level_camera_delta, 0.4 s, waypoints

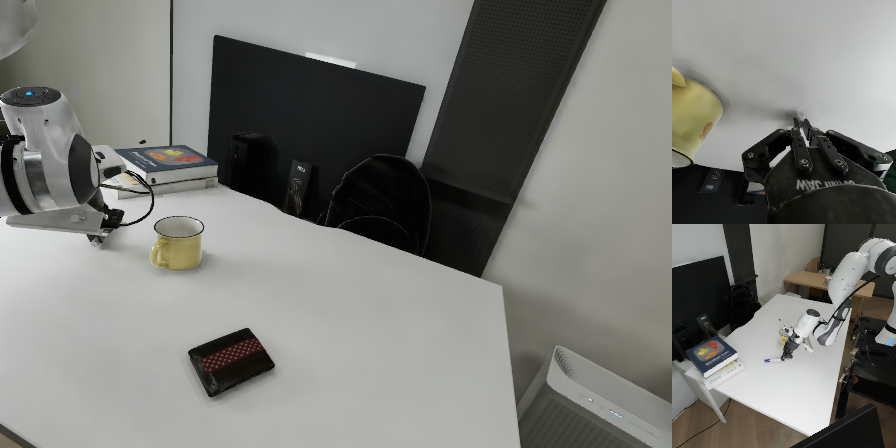R -429 454 678, -6 91 42, -99 0 -15, 15. Camera 478, 9 43 90, 98 -20 0

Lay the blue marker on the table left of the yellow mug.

R500490498500501500547
